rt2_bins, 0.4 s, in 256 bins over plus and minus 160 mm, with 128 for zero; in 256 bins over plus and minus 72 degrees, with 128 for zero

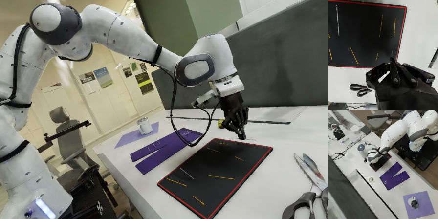R 611 -316 58, 0 -1 -100, 100 4 0, 0. Camera 167 -677 353, 48 86 -20, 77 -52 -37

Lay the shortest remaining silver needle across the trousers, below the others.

0 128 128 127 128 128 128 255
